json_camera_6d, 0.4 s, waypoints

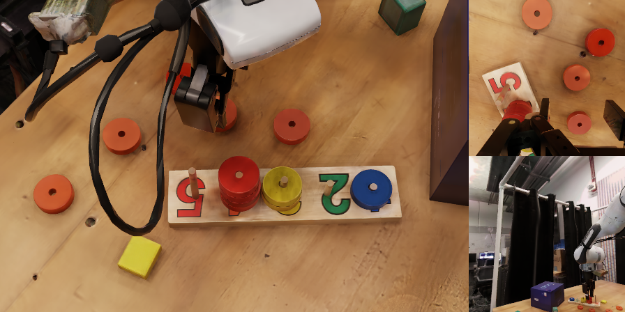R -7 -59 598, 2 42 91, 33 -86 39, 56. Camera 581, 0 -45 -89
{"arm": {"position": [-0.007, -0.059, 0.598], "rotation": [-0.944, -0.291, 0.153, 0.328, -0.859, 0.392], "gripper": 0.056}}

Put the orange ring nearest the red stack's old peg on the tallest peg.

{"arm": {"position": [-0.015, -0.062, 0.628], "rotation": [-0.939, -0.303, 0.160, 0.343, -0.837, 0.427], "gripper": 0.056}}
